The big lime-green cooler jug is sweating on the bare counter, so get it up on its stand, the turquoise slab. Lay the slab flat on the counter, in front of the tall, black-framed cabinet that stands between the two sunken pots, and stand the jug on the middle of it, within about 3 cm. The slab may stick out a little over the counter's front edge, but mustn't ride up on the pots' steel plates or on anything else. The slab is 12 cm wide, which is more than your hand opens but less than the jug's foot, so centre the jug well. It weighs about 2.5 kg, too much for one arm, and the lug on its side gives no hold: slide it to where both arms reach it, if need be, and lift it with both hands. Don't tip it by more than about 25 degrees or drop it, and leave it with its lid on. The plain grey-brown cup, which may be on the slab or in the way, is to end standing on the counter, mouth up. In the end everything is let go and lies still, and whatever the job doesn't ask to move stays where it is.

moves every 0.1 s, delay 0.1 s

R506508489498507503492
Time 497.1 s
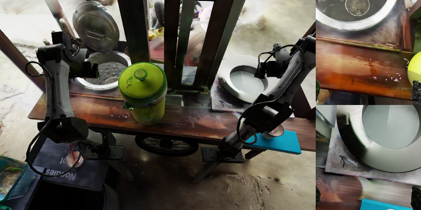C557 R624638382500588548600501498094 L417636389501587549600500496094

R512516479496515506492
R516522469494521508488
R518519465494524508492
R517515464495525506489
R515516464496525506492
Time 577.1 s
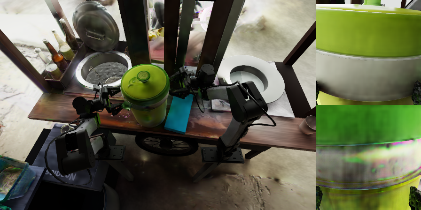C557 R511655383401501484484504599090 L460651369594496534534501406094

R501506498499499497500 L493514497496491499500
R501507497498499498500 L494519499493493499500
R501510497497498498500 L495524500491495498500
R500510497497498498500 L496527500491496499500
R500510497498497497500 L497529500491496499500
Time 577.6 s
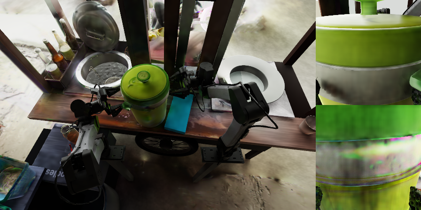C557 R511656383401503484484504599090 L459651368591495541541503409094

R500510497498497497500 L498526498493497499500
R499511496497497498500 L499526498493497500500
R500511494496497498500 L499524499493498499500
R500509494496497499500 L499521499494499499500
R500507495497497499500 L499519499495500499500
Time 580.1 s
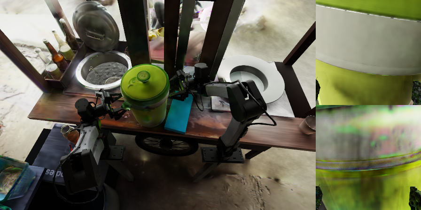C557 R509662382403506478478510597090 L460661368592499539538490408094

R489490499504497501500 L506485499509506502500
R487490496504496501500 L505484495509505502500
R485490493504495501500 L506485493508506502500
R482490489504494501500 L508487490508508502500
R480490487504494501500 L509489487507510502500
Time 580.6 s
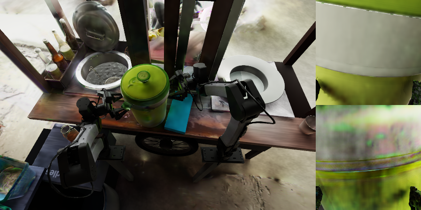C557 R509662383403506478478509597090 L461661368593499536536491407094

R479490485504493501500 L510489485506511502500
R478489483505492501500 L511489483507512502500
R476488480505492501500 L511488481509514502500
R476488480505492501500 L512488481509514502500
R475488478505491501500 L513487479510515503500
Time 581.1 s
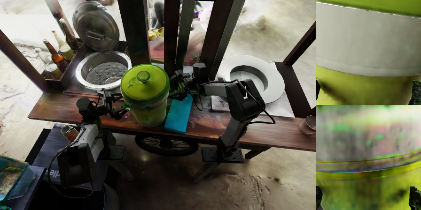C557 R509662383403506478478509597090 L461661368593498536536490407094

R473488476506490501500 L514485476512516503500
R473488475506490502500 L514486476512516504500
R473488476506490502500 L513487476511516503500
R473488476506490502500 L513487476511516503500
R473488476506490502500 L513487476511516503500
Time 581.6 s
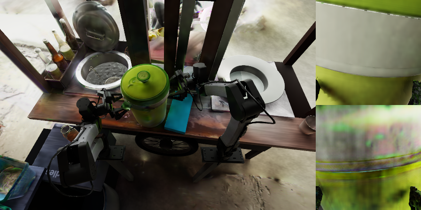C557 R509662383403506478478509597090 L461661368593498536535490407094

R473488476506490502500 L513487476511516504500
R473488476506490502500 L514487476511516504500
R473488476506490502500 L513487476511516504500
R473488476506490502500 L513487477511516504500
R473488476506490502500 L513487477511516504500
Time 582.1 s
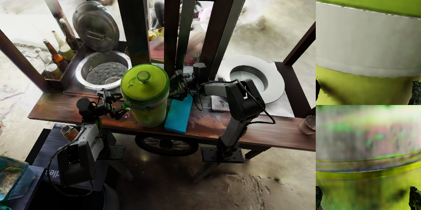C557 R509662383403506478478509597090 L461661368593498536535490407094

R473488476506490502500 L513487477511516504500
R473488476506490502500 L513487477511516504500
R473488471507487503500 L512487478510515503500
R473488466508484505500 L511487479509514503500
R472484465510484506500 L511483479512514504500
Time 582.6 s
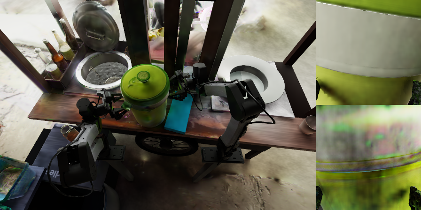C557 R509662383403506478478509597090 L461661368593498536536490407094

R472480465512483507500 L511479480515514505500
R470476465514484508500 L511477480517514506500
R469473465516484508500 L511474481520513506500
R467470466517486509500 L511472483522513507500
R466468468517487509500 L510470484524512507500
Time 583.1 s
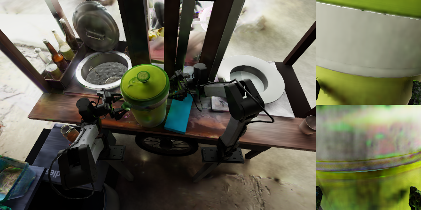C557 R508662383403504477478509597090 L461661368593499536536490407094

R465464468518488509500 L509469486523512506500
R465460470518489509500 L508468486523511505500
R465455471518490510500 L508464487523510505500
R465452472519491510500 L508460487524509505500
R466449472520492511500 L509457488524508504500
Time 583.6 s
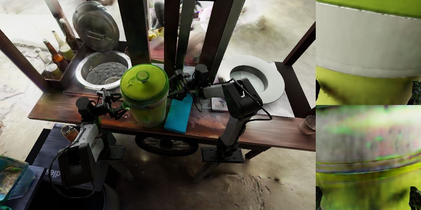C557 R508660383403502478478510597090 L461660368593499536536489407094

R468448474519493511500 L509452488525507503500
R470447475520493511500 L510448488526507503500
R471446476521494512500 L511445487529506503500
R473443475522494513500 L513443486531506502500
R476441474523494513500 L515438484533507502500
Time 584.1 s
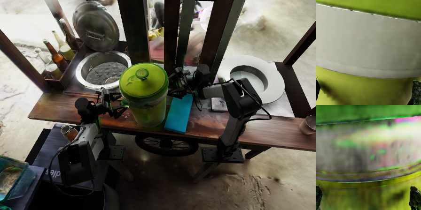C557 R507656383402500479479511597090 L460659368593498537536483408094

R480443473522495512500 L519431485535507501500
R481443470522496512500 L520432485535507501500
R483444470521498512500 L522435485535509501500
R484444470521499512500 L523436484535511502500
R490443470522501511500 L526437484535514502500
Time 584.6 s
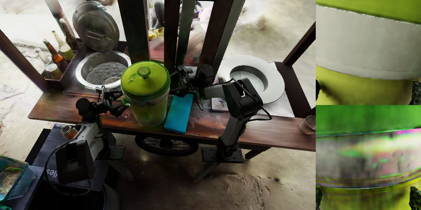C557 R510654383402499481481512597090 L463655370593494536535482408094

R494443470523503511500 L529437484536517502500
R502447468524505510500 L535438486536520501500
R507452468524506508500 L540440486537521499500
R510456467525506507500 L544442487536522498500
R510458467526505505500 L545442488536522496500
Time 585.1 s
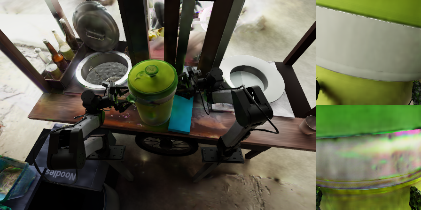C557 R521652380400499494494512599090 L472653373597494523521481404094

R510459468528505505500 L545442489535522495500
R510460467529505504500 L546442490534521493500
R509462466530504504500 L546443490533520492500
R508464466531504503500 L545445492532520491500
R506465467531504502500 L546447493530520491500
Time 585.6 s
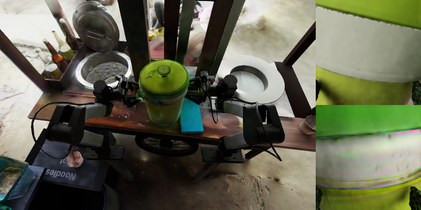C557 R533652376401499512512512599090 L483653377600495505504480402094

R506464467531504501500 L547447494529519491500
R503463466531503499500 L547449493529519490500
R501465466531501498500 L548453494528518490500
R498468468530500497500 L546458493527517490500
R496472470529498496500 L546461491526515490500
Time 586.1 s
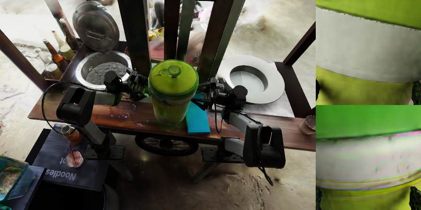C557 R542654371405498531531510595090 L493654383599496486485483403094

R494471471529497495500 L546467488522515491500
R494469472529497494500 L548472487519515492500
R496467474529497493500 L550476484515516493500
R498466476528497492500 L552479481512516494500
R498466479528498492500 L552480478510516495500
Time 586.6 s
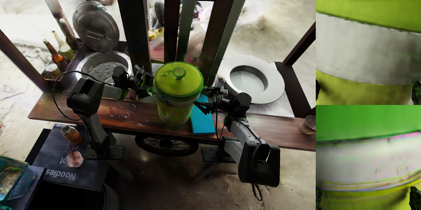C557 R546656369409498542542511590091 L500657386596498473473484405094

R499469481526498492500 L551483475508516495500
R500473485522497493500 L546481475508515495500
R499477490518498495500 L545485473507514495500
R494484491513496496500 L540489473506512496500
R489489492510494497500 L535492473505510497500
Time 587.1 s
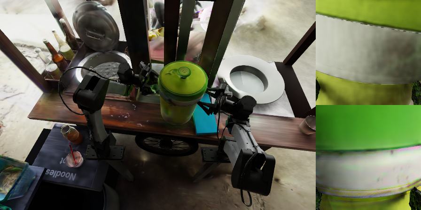C557 R550654368412497547546507588090 L504655388595498468468486406094

R486492493507494497500 L532493474505510497500
R485493493506494498500 L530494475504509497500
R484495493504493498500 L528495477504509497500
R485498494501493499500 L527494478503508497500
R486500493500493499500 L526494480503507498500
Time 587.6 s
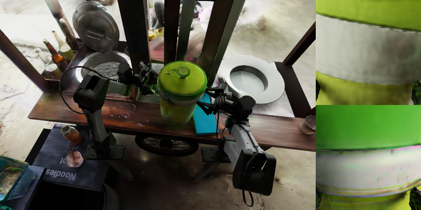C557 R549654369412496547547506588090 L503656388595498467468486406094

R486502493498493500500 L526494480503507498500
R486502493498493500500 L526493480503507498500
R485501494498493500500 L528492479502507498500
R484501494498493499500 L529491479502507498500
R483502495498493499500 L530491478502506497500
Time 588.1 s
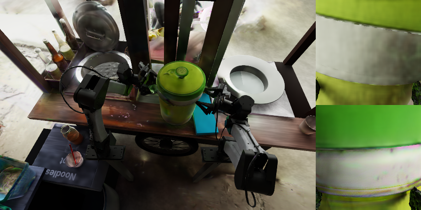C557 R548654369412496547547506588090 L502657389594499467467486407094

R500500500500500500500 L500500500500500500500
R500500500 L500500500
R500500499 L502500499
L504499500
R501498500 L504498500
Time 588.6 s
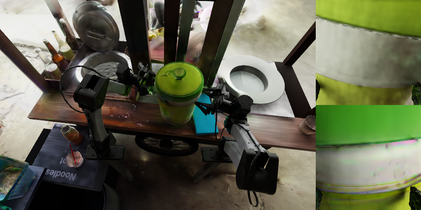C557 R547655369411497545545506589090 L501658388594499466466486407094

R501498501 L504498500
R501498501 L504498500
R501498501 L504498500
R501498501 L504498500
L504499500
L504499500
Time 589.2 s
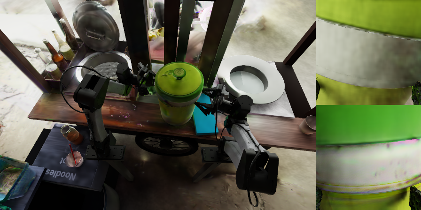C557 R547655368411497545545506589090 L501658388594499466466485407094

L504500500
L504500500
L504500500
R501501502 L504500500
R501501502 L504500500
L504500500
L504500500
L504500500
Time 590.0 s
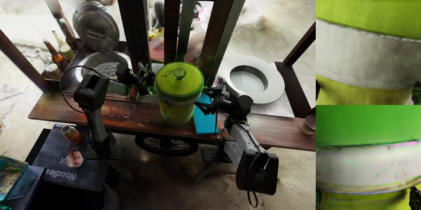C557 R547655368411496545545506589090 L501657388594499466466485407094

L504500500
L504500500
L504500500
R503500498500501500500 L498504504499496500500
R505501497500503500500 L492507507497493500500
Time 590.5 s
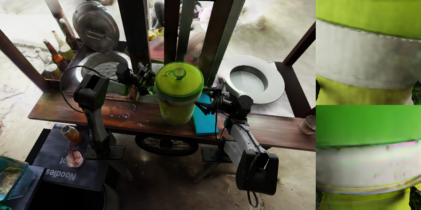C557 R547655369411496546545506589090 L501657388594499466466486407094

R506502496500504500500 L489510509496491501500
R506502496500504500500 L486509511496491501500
R506506502499501499500 L488506509500492500500
R506510506499498498500 L490506507503492498500
R506512507500495497500 L493505503505493498500
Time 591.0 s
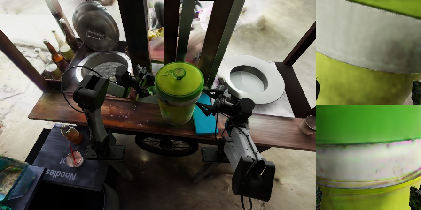C557 R549656369414497550550508586090 L499662389596498472472482406094

R504508504504493496500 L494503503507494497500
R501502499509492495500 L494502504507495498500
R499498496512492494500 L494500503508496498500
R499497495512492494500 L494501503507496498500
R500499495511493494500 L495502502506496498500
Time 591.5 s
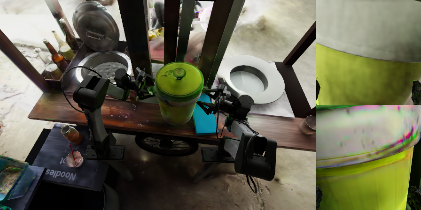C557 R551661372412499547547512587090 L498664388597498475475487404094

R501500495510493494500 L495501502506496498500
R500498495510494495500 L495500503506496498500
R499497495509494495500 L495499504505497499500
R498495495508495496500 L495499504504497499500
R498495494507496496500 L495499504503498499500
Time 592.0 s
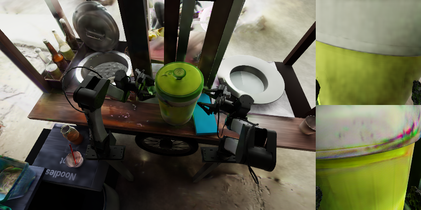C557 R552662372411500545545509589090 L498664388597497477477491403094

R499495495507496497500 L495499504502498500500
R499495495507496497500 L496498504502498500500
R499496497505497498500 L496499503
R499497498503498498500 L498499501
R499498499
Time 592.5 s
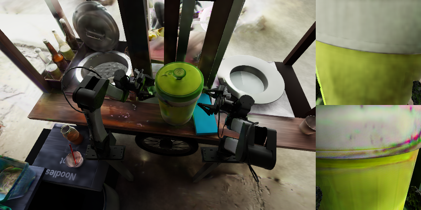C557 R552661371409499542542502591090 L497664388598498478478494403094

hold
hold
R501500502
R501500502
hold
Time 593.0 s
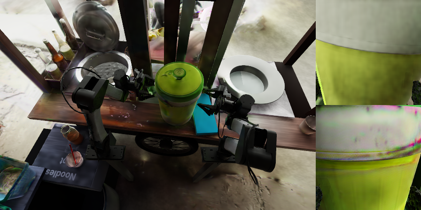C557 R551661371409500541541501591090 L497664388598498479478493403094

hold
hold
hold
hold
hold
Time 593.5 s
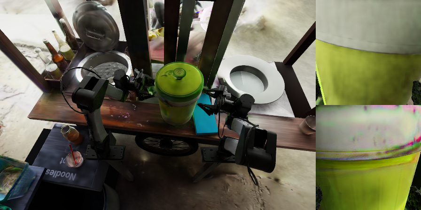C557 R552661371409500541541502591090 L497664388598498479479493403094

R500506501 L501496499501500499500
R499513501500499499500 L501492498503501499500
R499519501 L502490496504501499500
R498522500 L503489495505502498500
R494519500501497498500 L507493495504503499500
R490513499503495498500 L511498496502504499500
R487506500504493498500 L514498497502505499500
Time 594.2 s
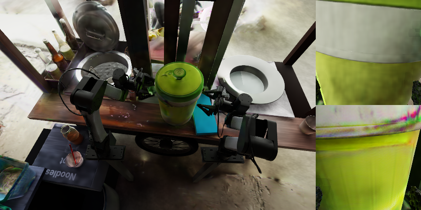C557 R551667373408501540540503592090 L497662388598498478478496402094

R486504503502492499500 L518498497502506499500
R489500503503494499500 L517498498502506499500
R492498500505495499500 L515500498501505500500
R493499497504496499500 L513503496500505500500
R491499495504496499500 L515503492500506500500
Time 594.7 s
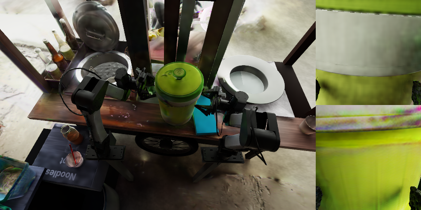C557 R549668374406502534534503594090 L500660386597497475475498403094

R490499493502495500500 L517502487500508500500
R491500492502495500500 L519502483500509500500
R491496493505495499500 L521507479498511501500
R490493493508495498500 L522511475497512502500
R489491492510495498500 L524509473498513501500
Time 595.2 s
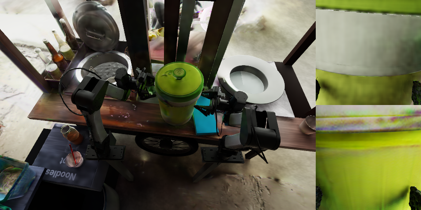C557 R548668373405502532532503595090 L500660386597497475475498403094

R488489491511494498500 L525508471498514501500
R488487491513494497500 L525501472502513499500
R488485491514494497500 L525495474505512498500
R487484492515493497500 L523489474508511496500
R487482494515493497500 L521483474511510495500
R484484495514491497500 L516481474512508494500
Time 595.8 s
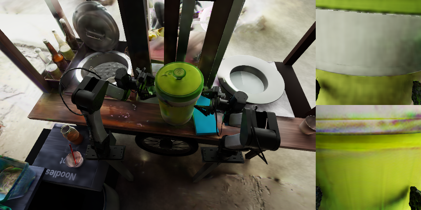C557 R548668373405501532532502595090 L500660386597497475475498403094

R480485496513490497500 L512478474514506494500
R476484496513488498500 L506479472514504494500
R473485495512486498500 L503479471514503494500
R473486495511486498500 L503479471514504495500
R477487493511488498500 L508479473514506495500
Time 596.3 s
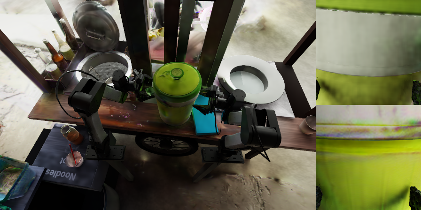C557 R544667374404501527527499596090 L496660385598497481481498402094

R478488492510489499500 L509479474514507495500
R478488492510489499500 L509480475514507495500
R477488492510488499500 L508480475514507495500
R476488492510488499500 L507480475515506495500
R476488491510488499500 L507480475515507496500
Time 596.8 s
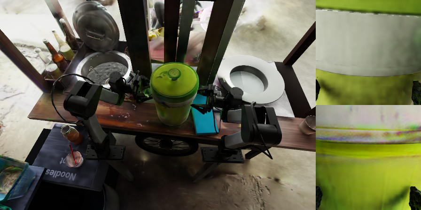C557 R542666374403501524524498597090 L493660383599498485485498401094

R477489491510489499500 L508480476515507496500
R480490490509489499500 L511480477515508496500
R482490490509490499500 L513480478515509495500
R483490490508490499500 L514480479514510495500
R483490490508490499500 L515480479514510495500
